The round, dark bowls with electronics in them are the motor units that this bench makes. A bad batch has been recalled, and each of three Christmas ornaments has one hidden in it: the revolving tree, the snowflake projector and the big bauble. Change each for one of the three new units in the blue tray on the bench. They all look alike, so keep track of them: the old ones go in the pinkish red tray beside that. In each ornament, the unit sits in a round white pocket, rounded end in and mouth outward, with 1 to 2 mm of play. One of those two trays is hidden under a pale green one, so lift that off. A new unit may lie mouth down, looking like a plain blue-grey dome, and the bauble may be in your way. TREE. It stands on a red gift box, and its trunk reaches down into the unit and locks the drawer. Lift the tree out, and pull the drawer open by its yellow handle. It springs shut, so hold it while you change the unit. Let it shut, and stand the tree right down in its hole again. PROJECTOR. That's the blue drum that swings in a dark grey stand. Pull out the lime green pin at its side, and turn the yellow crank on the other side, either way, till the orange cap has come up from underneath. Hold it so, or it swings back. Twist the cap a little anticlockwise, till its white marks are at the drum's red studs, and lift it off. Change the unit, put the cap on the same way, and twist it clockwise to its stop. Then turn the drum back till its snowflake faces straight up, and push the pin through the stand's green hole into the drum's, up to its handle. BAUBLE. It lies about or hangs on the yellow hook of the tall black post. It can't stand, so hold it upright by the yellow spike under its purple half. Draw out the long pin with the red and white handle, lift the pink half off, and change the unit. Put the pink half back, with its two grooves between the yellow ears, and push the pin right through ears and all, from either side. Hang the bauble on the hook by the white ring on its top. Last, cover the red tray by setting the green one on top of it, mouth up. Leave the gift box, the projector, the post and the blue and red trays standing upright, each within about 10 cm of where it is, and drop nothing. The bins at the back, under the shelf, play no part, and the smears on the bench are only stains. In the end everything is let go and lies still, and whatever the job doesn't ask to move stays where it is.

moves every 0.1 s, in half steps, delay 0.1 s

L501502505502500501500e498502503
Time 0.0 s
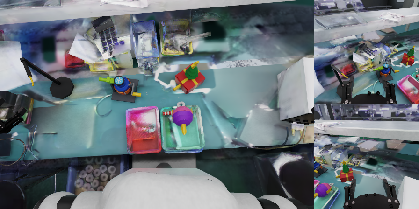C574 R616619284463528589592502538070e603647171 L397618283534529589593500464071e412633160

L503506518505504507500e491508511
L510514538510508515500e481514521
L520516558514512520500e472520532
L533518570518516524500e464524542
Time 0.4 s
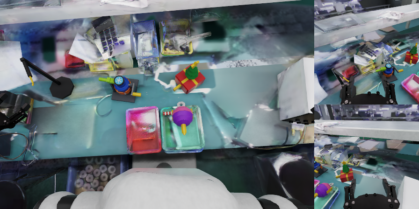C574 R616619284463528589592502538070e603647171 L398620289535527590592510461071e409635163

L552516581524522530500e458526552
L573514586529528533500e456526560
L597508584532534537500e454522568
L618506576535538539500e453516572
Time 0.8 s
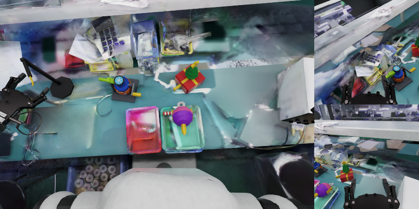C574 R616619284463528589592502538070e603647171 L409623305544521588578539452071e401640173

L636504561539544541500e454508575
L650508541539548541500e457502574
L653512519537550540500e460496574
L651520495536550537500e464488567
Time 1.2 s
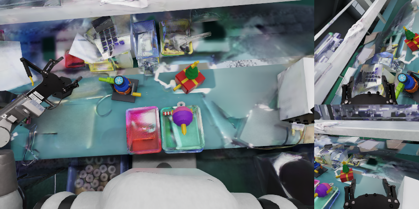C574 R616619284463528589592502538070e603647171 L437625316564514575544573448071e392641188

L639528476533550535500e468484560
L624536461528550532500e472482556
L602536455523544527500e477480547
L576536456517536522500e482482536
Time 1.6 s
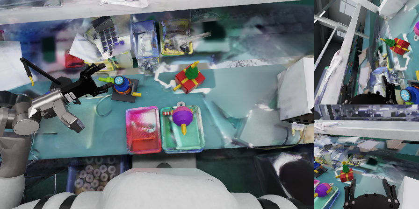C574 R616619284463528589592502538070e603647171 L463631310583518553506591459071e386638199

L553530461513528514500e488486525
L530518476507518508500e494490515
L509506492501506503500e496496507
hold
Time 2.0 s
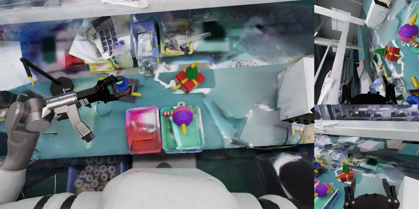C574 R616619284463528589592502538070e603647171 L473636304589523540491594466071e384636204

hold
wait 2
L502502501e499500502
L504500509504500500500e500502507
L508496518512498500500e501506514
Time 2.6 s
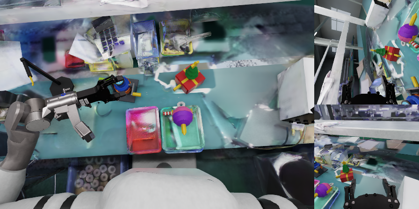C574 R616619284463528589592502538070e603647171 L473637304589523540491594467071e384636204

L512492528517498498500e500508521
L516492532520498498500e500508528
L521490535523500497500e500510535
L528488535527502497500e500508539
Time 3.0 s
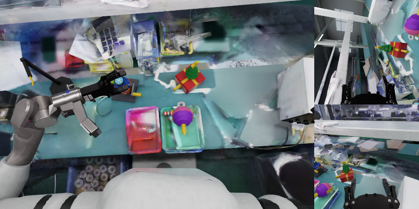C574 R616619284463528589592502538070e603647171 L475636310588517544492597479071e384637209

L533486531532504500500e500506544
L540486523534508501500e501504547
L546486513537512501500e500500551
L552490502537516503500e502496552
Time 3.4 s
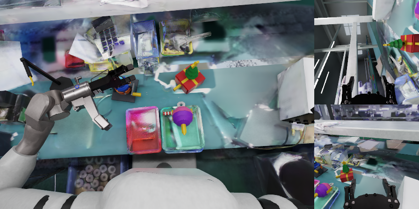C574 R616619284463528589592502538070e603647171 L483633316590506543492600503071e384638217

L553496492538520506500e501492554
L554500478538524506500e501488554
L550510466537528508500e500482551
L544520456535530511500e500478548
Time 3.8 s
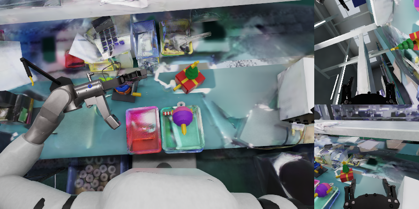C574 R616619284463528589592502538070e603647171 L493633312595499530491594532071e384636228

L537528452531532514500e500476544
L527534449527534513500e501474542
L517540447524534514500e501474538
L508544447521532515500e501474531
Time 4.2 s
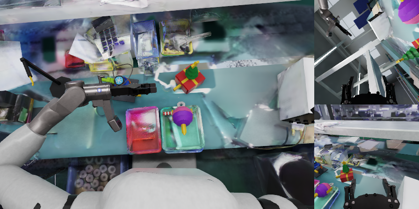C574 R616619284463528589592502538070e603647171 L500640302600504507493584555071e384632236

L500542452517528515500e499474525
L494538459514524513500e500476521
L489534468510520510500e500480516
L490526478507514508500e500486512
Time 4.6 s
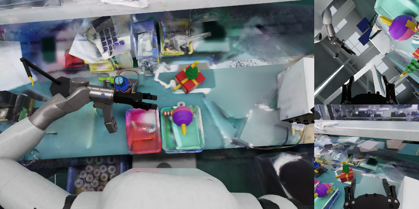C574 R616619284463528589592502538070e603647171 L500648291598514488498576565071e384627241

L493514489503508506500e500492507
L496504495e500496504
hold
hold
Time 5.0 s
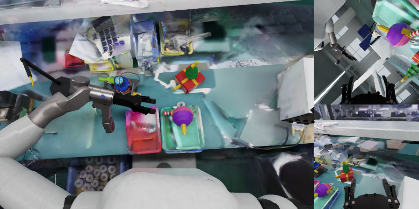C574 R616619284463528589592502538070e603647171 L499651289597517483498574567071e384626242

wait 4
L506500501501502498500e503502506
L522498506510506494500e512508523
L545496510521510491500e525512545
L569494508530518488500e538512566
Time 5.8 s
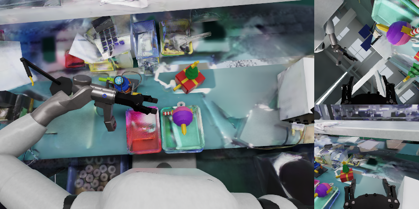C574 R616619284463528589592502538070e603647171 L502651290597516481502571571071e386626246

L589494498539526485500e555508585
L603498486547534486500e570498598
L609504468555542488500e585484605
L606516453562552490500e598466606
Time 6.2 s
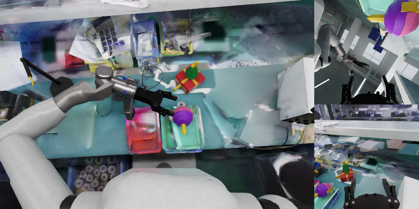C574 R616619284463528589592502538070e603647171 L520651289593515467523545586071e398627262

L593532439564560493500e612448602
L573554434567566500500e622432589
L547570439570572506500e626420573
L519582455570574511500e627412555
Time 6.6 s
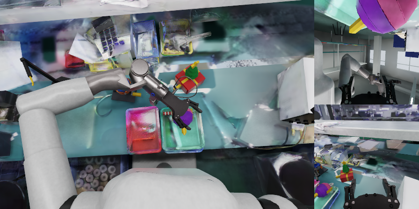C574 R616619284463528589592502538070e603647171 L536659276572535440563502578071e420616281

L491586479565572515500e623410535
L469582501561570519500e613416517
L459568523552562521500e601426505
L459550534544552521500e584440495
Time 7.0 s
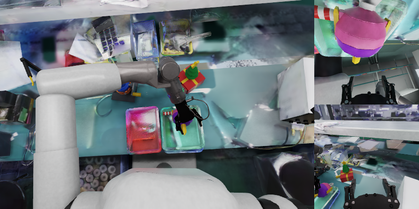C574 R616619284463528589592502538070e603647171 L533676272533569436593484532071e443600288

L465534537532538516500e562454492
L479518525519522511500e536472493
L491508511509508505500e515490497
hold
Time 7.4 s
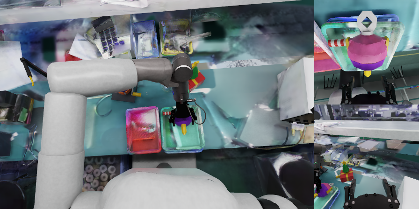C574 R616619284463528589592502538070e603647171 L527682278512583446599490507071e454592287

hold
hold
hold
L501506494498500499479
L502512492498500499479
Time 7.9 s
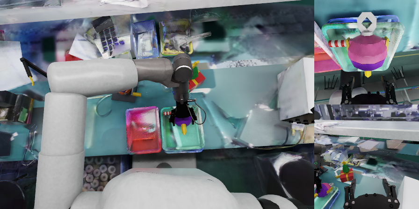C574 R616619284463528589592502538070e603647171 L527683278512584446599490506067e454592287

L502516489496500500487
L502512489e518490497
L502512492e519484495
L499512497
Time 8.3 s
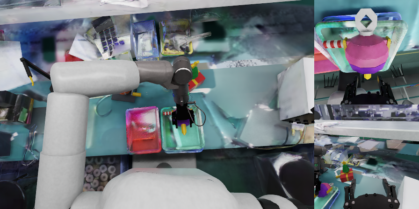C574 R616619284463528589592502538070e603647171 L528685276512582444599490507050e456592287

L501510494
L502508492
L501510494
L501510494
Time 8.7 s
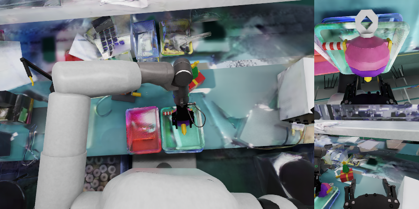C574 R616619284463528589592502538070e603647171 L528687276512583445599490507050e457591286

L502508492
L502508492
L502508492
L501508494
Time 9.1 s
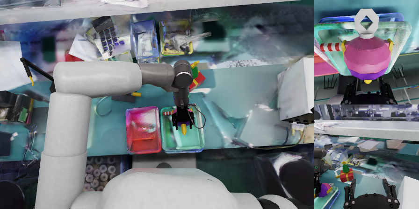C574 R616619284463528589592502538070e603647171 L528688275512583445599490507050e458592287

L500508493
L501510491
L502508492
L502508492
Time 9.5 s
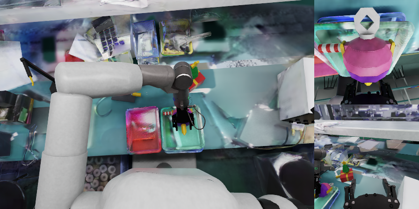C574 R616619284463528589592502538070e603647171 L528689274512583445599490507050e458592287

L501508494
L501508494
L500504496500500500460
L500502496500500500460
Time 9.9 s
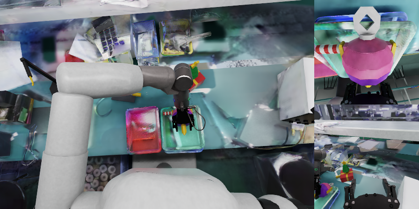C574 R616619284463528589592502538070e603647171 L528690273512583445599490506044e458593287

L501502498500500500462
L502502501500500500481
L500500500500500500481
L500500500500500500481
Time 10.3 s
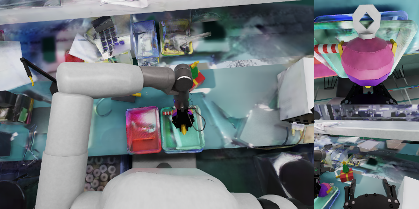C574 R616619284463528589592502538070e603647171 L528691273512583445599490506020e458593287

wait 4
R493508505504494498466 L500488500
R487516511506490494466 L500476500
R486520513506488497477 L502468501
R484518512506486497494e505478484 L503466502
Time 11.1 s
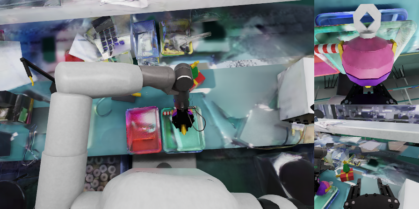C574 R614621285459526587590498543040e603647171 L528688273511583445599490506020e458592286

R487518511505488496500e507470481 L501468503
R485526510503490495500 L502468501
R484524512505490496500 L502470501
R481522512505488496500e508482493 L503470502
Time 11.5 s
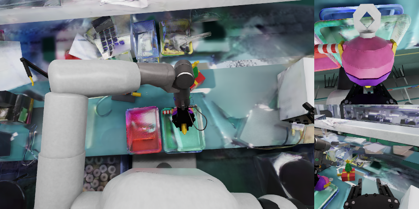C574 R611624287453523585586492550037e604644169 L528683273511583445599490506020e456588286

R481520512506488494500e514476492 L503470502
R481526512503490495500 L503468502
R484524512503490495500 L502470501
R484520512503490495500 L501482503500494500490
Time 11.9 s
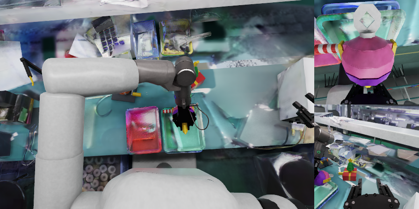C574 R608628290447522582582487556037e606641169 L528678273511583445599490506020e456586285

R482520511503490495500e515478497 L502492504497490501490
R481520512506490494500e516474496 L502494504496488502490
R482526511503490495500 L501496503496488502490
R482526511503490495500 L500496504498488503490
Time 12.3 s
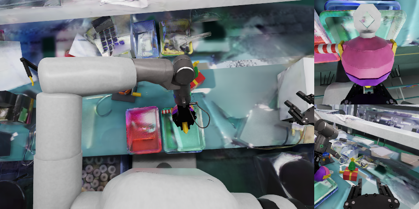C574 R604632292442521579577481561037e609639169 L528677273514582444599492513020e454585285

R482522511503490495500 L500496504498486503490
R486514508502492497500e515480502 L501496503497490501490
R486514508503492495500e518476501 L501496503497492501490
R483524509503492495500 L501496503496490502490
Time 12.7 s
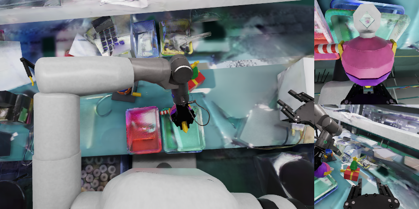C574 R601635294438521576572476565037e611637171 L528677274516581444598495520020e453585285

R481524510503490495500 L501496503496488502490
R481522510503490495500 L501496503496488502490
R482520511504490493500e519484511 L501496503496488502490
R482520511506490494500e522480510 L501496503496488502490
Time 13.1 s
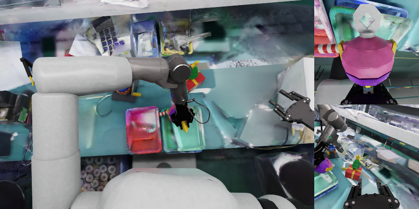C574 R597640296434522572566471569037e614636173 L528676274518580443596498528020e452585285

R487518506502492497500 L501496503497490501490
R487520506500494496500 L501496503497490501490
R483520509504492493500 L501496503496490502490
R479520509504490493500 L501496503495488504490e487510502
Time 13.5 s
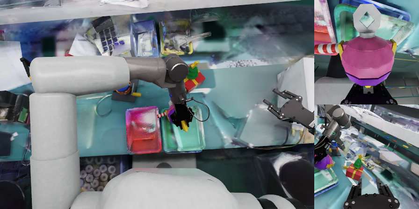C574 R594643298431523569561467572037e617633175 L527676274521580443594500535020e451585285

R481520510504490493500e519486518 L500496504495488504490e486510504
R480520511506490494500e521484519 L502496504496488502490
R481526510504490493500 L502496504496488502490
R488518505500494496500 L502496501497492501490
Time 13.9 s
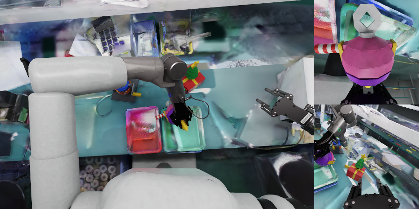C574 R590647300427523565554461575037e621631178 L527676275523579443590505542020e449586286

R487514506503494495500 L501496503497492501490
R483518509504490493500 L501496503495488501490
R481520510504488493500 L500496504494488503490
R481520510504490493500 L501496503494488503490
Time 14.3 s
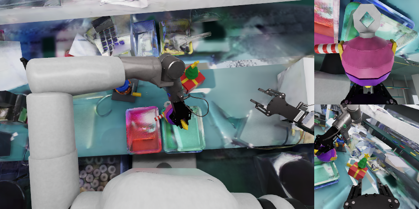C574 R587651301425525561547457577037e623631182 L527676276525578442587507548020e448586286

R481520510504490493500 L501496503495488504490
R482518508504490493500 L500498504495488504490
R482518508505490491500 L500496504495488504490
R480520507505490491500 L500496504494486503490
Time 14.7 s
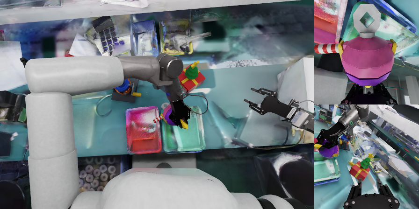C574 R583655302422528556539452579037e626630186 L527676276527577442583512555020e447587286

R480520507505490491500 L500496504494486503490
R480520507505490491500 L500498504494486503490
R479520509505488491500 L500498504494488503490
R484516507503490495500 L501498503496490502490
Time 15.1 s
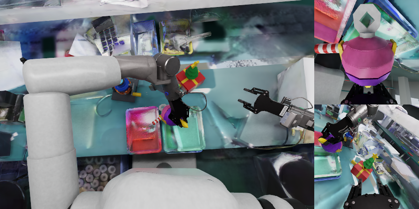C574 R580659303420530552532448579037e628629190 L526676277530575441577517561020e445587286

R485514505504492493500 L501496503496490502490
R483518506505490491500 L500494504494488503490e486508501
R478520506505488491500 L499496506493486505490e486510501
R478520506505488491500 L500496504493486505490
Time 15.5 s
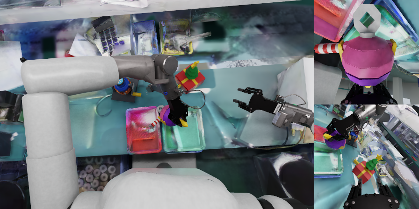C574 R576663305418533546522443579037e630628195 L526676278532574441571522567020e444588286

R478520506505488491500 L501494503494486503490
R488512505504492493500 L501494503495492501490
R487512502504492493500 L501496503495490501490
R482516503505490491500 L501496503494486503490
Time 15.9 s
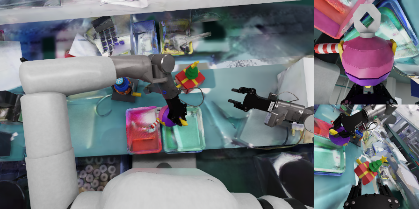C574 R573666306417536542514440579037e632626200 L525676278535573441566526571020e442589286

R479520504504488489500 L498496503493486505490
R479520504504486489500 L498496503493486505490
R482516503505488491500 L500498504493488505490
R483518502505488491500 L500498504493486505490
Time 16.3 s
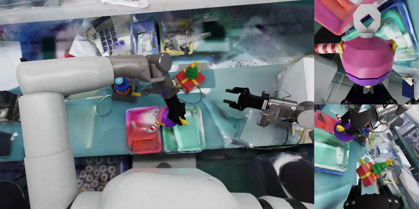C574 R568670306416541536502436577037e635621207 L525676279538571441557532576020e440589286

R480520502504486489500 L500496504491484504490
R478520501505486487500 L499496506491484504490
R478520501505486487500 L497496505490484506490
R487514499503490490500 L500496504494490503490
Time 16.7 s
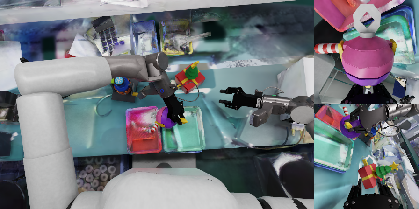C574 R564674307416546531491434574037e637613216 L525676280541569441547539579020e439590286

R490518497503488488500 L500498504494488503490
R483518497504486489500 L501496505492484507490
R481530489503482483500e489452558 L497496505489482507490
R482526492504486486500e491480539 L499496506490484506490
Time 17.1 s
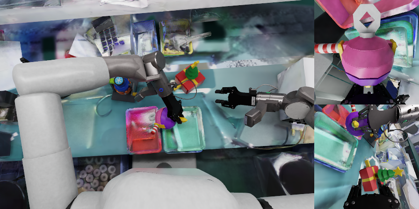C574 R561677307418551525479432570037e636599228 L524676281544568442537545581020e437590286

R479522492504484486500 L499498506492484507490
R476520493504482486500 L499496506490482506490
R476522493505482484500 L496494507489480507490
R485516494504488489500e494500518 L497496505492486507490
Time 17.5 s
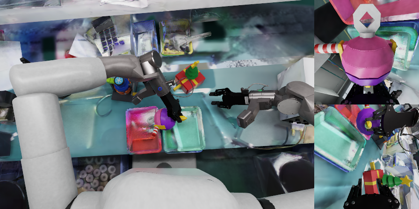C574 R557681306421559518464432565037e634595236 L524676282548567443524553582020e435591286

R482514492504486489500e496504514 L500496504490486506490e485510498
R480516491506482485500 L500496507487480506490e480512498
R477516489505480484500 L499494509487478506490
R478516487506480482500 L498494508486478508490
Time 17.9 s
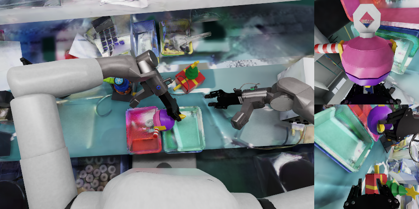C574 R554684305426566512451434557037e632594240 L523676284551565444511560579020e433592285

R479518485508476479500e492502521 L498494508483476509490
R482512487505480484500e497512512 L498496508487480506490
R481510484505482484500 L496496507486478508490
R483514478505476480500 L498494508482474511490
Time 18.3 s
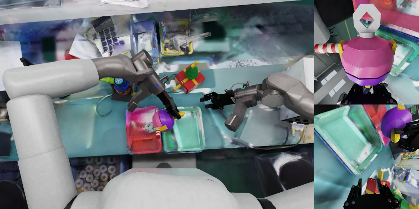C574 R550687302434575504435440546037e630593245 L522676286555564446494567574020e430593285

R484506484504480486500 L497494505487482506490
R488504484505480484500e497508510 L496496507485482505490
R490506478506476478500e497512510 L496496511482474508490
R485502482505484487500 L497496510487480506490
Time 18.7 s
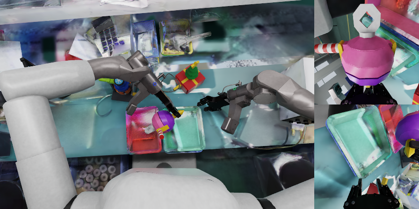C574 R548689299445583497421449533037e628591249 L521676287560562449479574564020e427594284

R490502481504482486500 L495494509485482505490
R494506474503476479500 L497494510480476507490
R492500482504480486500e496512511 L496496511485480505490
R497500482504482486500e500520507 L496496511488482505490
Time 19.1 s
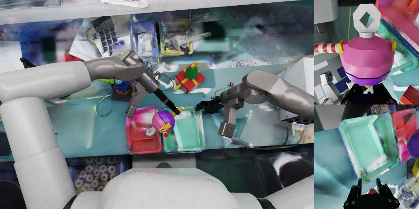C574 R547690295455589493412457522037e626590252 L521675289564560451467578552020e424594283

R499504474501478482500 L496494511483476506490
R495502476502480485500 L494494510485482505490
R498510483501484487500e492514518 L496494511486484504490
R503518483500482484500e491522520 L497492517485478503490
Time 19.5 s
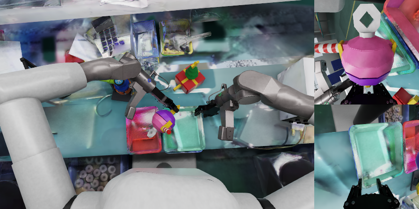C574 R547691290468594489405469507037e624592255 L519676291568558454456582538020e422594282

R499520478498482487500 L494494518486478504490
R498510487500490493500 L490494517483476506490
R500504496 L491492520477472508490e482500492
Re504516498 L488494525477470508490e480502491
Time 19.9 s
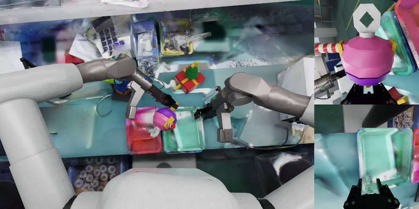C574 R547693288476596486403476499037e623594259 L518675295573556460447583519020e420593281

Re506518497 L490494524475470507490
L489494523474472508490
L487494527476474509490
L488494528476474509490e485502494
